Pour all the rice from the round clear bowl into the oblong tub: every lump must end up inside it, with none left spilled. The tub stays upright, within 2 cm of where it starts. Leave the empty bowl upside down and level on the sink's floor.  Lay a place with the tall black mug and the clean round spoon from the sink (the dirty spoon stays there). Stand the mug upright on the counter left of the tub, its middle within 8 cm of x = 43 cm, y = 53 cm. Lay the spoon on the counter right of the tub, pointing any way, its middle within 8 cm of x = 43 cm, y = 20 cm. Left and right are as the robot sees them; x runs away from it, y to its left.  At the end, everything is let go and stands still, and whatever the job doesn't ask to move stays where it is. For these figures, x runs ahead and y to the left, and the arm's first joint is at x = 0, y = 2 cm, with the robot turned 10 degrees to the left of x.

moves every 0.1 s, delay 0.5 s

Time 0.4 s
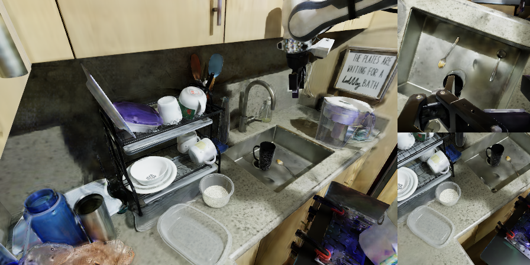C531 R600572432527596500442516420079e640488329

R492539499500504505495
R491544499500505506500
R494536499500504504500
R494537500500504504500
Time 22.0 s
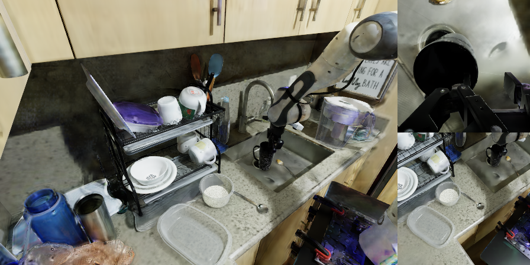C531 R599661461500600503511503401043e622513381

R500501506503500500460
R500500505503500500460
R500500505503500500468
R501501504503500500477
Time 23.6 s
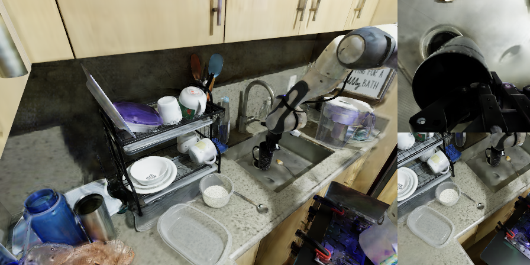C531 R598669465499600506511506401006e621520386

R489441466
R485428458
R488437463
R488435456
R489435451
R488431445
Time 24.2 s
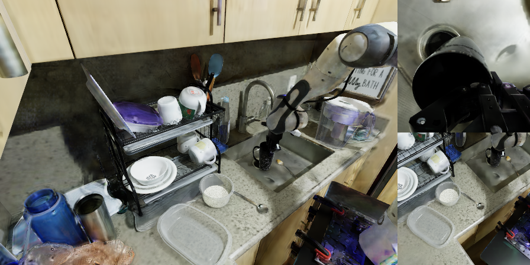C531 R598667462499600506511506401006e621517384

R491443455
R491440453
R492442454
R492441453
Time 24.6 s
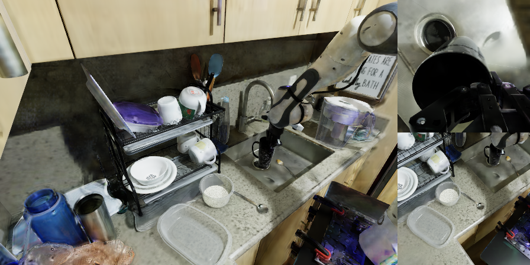C531 R593654454498600507512507401006e622507373

R493445458
R494450463
R498462473
R501473482
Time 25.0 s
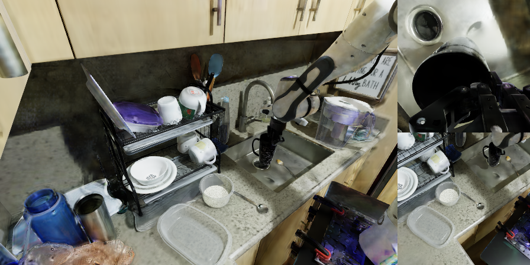C531 R589641443498600506512506401006e624498360

R502481488
R502485491
R501485493
R500485494
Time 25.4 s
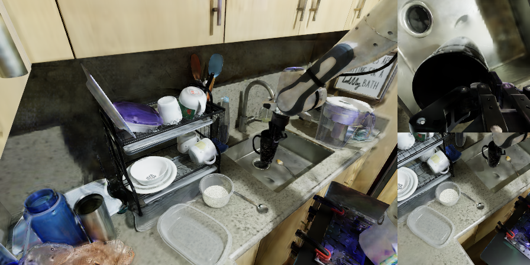C531 R586629432499600506512506401006e628492348

R500485495
R499488496
R500493497
R500498499
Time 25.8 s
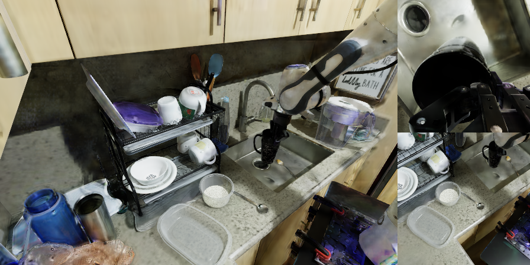C531 R586628431499600506512506401006e629491344

R501502500
R500504501
R500503501
R500503502
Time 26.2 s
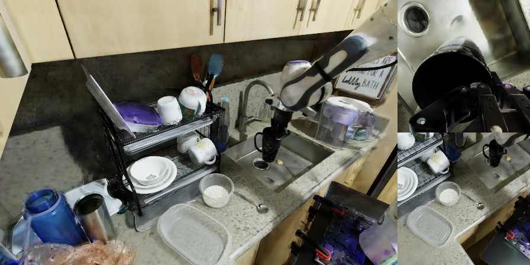C531 R586624430499600506511506401006e630490341

R499502503
R499502503
R499502503
R499502503
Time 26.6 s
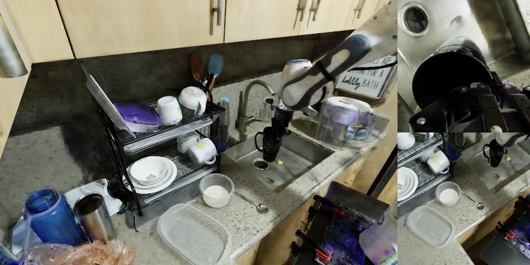C531 R586623429499600506511506401006e631490340

R499502503
R499501503
R499500504
R499499504
R499499504
R499500503
hold
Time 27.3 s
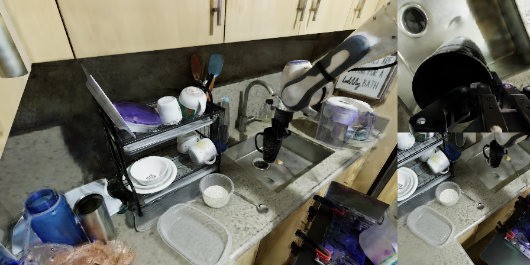C531 R587624428500600505511505401006e631490340

hold
hold
hold
hold
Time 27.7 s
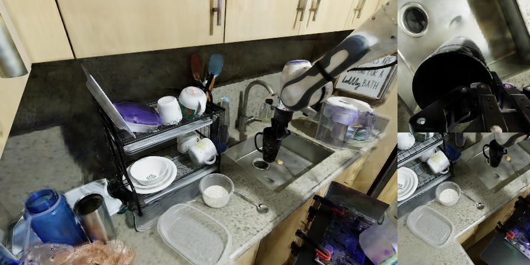C531 R586624429500600505511505401006e630490341

hold
R494497493
R488494486
R478489476
R470485467
R472483465
R474481460
R477480457
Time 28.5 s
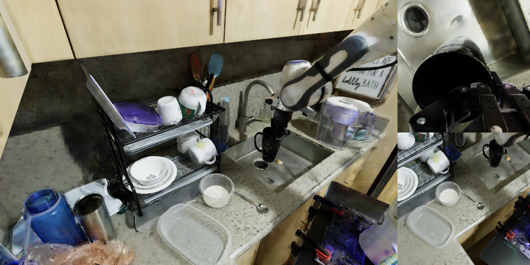C531 R586624429499600506511506401006e630490341

R476480454
R483483461
R482483461
R481483460
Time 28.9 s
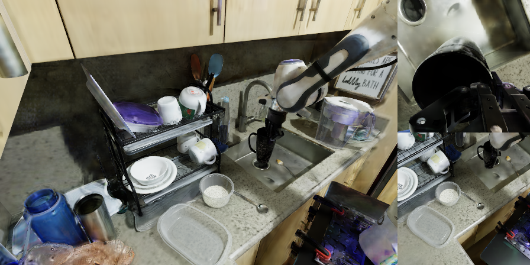C531 R577622424499600507511507401006e630489339

R478482456
R482485462
R481484460
R480484459
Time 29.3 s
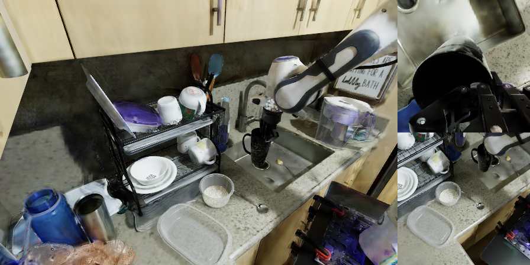C531 R568618416499600507512507401006e630488333

R476484456
R481486462
R479487462
R477487462
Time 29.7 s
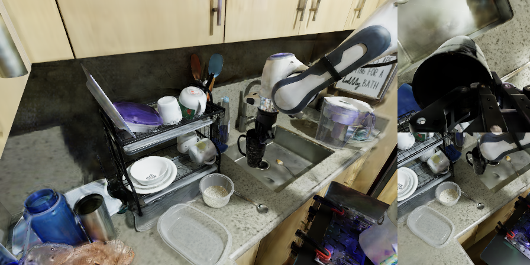C531 R560614408499600508512508401006e631488329

R472487459497501499494
R478489465497501499494
R476491464497501499494
R475493463497501499494
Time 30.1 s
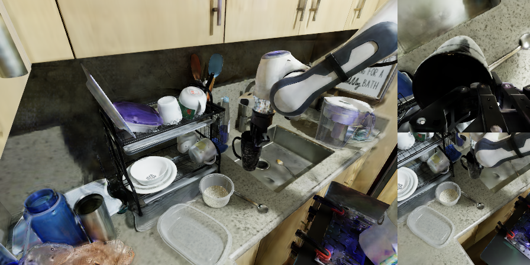C531 R552611398499600508512508401006e632488325

R471495460497501499494
R476496466497501499494
R474498465497501499494
R473499465496501498494
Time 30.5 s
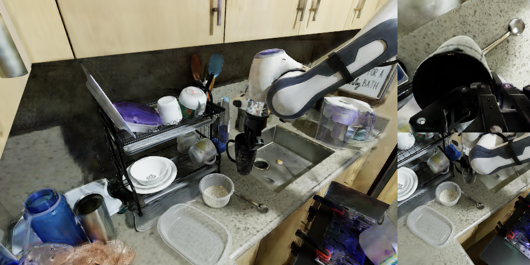C531 R545609390499600508512508401006e631488324

R469500461496501498494
R475500467497501498494
R474500467497501498494
R474500467498501497494
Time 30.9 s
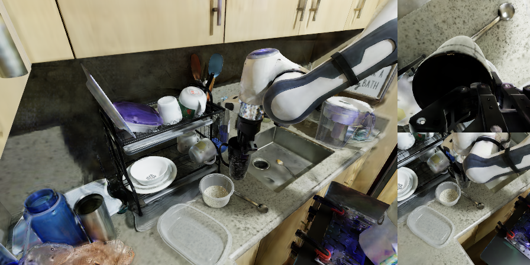C531 R537608381498600509512509401006e630488323

R471499464498501497494
R476499470498500497494
R475500469498500497494
R474500469499500496494
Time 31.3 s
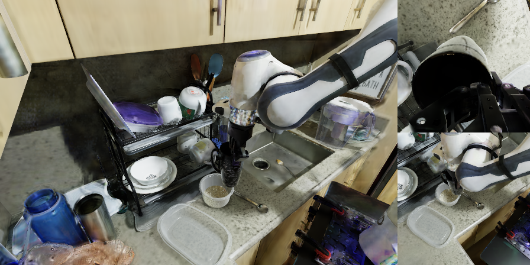C531 R528608372497600508512508401006e627488324

R470500465499501496494
R476500470499500497494
R475501468498500497494
R474502468499500497494
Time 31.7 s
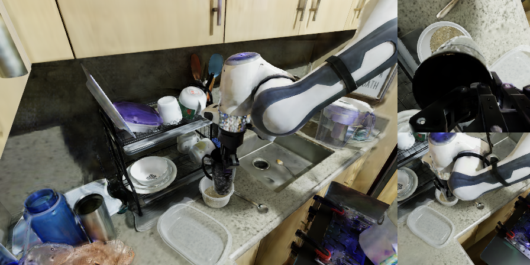C531 R520607364497600507511507401006e623489326

R471502465499501496494
R476501470499500496494
R475502469499500496494
R473503468499500496494
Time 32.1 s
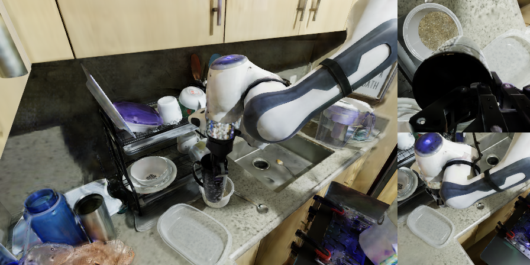C531 R511608355497600507511507401006e618490329

R470503465499500496494
R476503470499500497494
R475503468499500497494
R474503468499501496494
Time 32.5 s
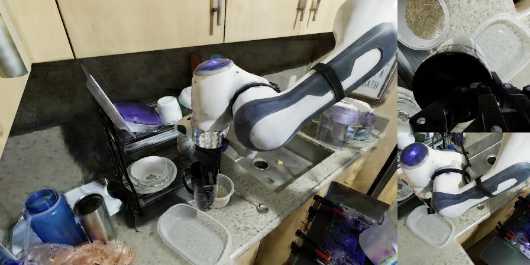C531 R503608347497600507511507401006e613492332

R471503464499501496494
R476502469499500496494
R475503468499500496494
R474503468500500496494
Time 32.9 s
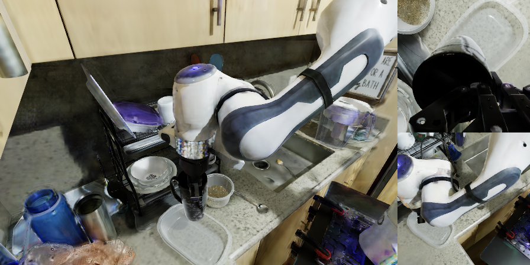C531 R494609339497600506511507401006e606495335

R470503465500500496494
R476502470500500497494
R475507470500500497494
R474512471500500496494
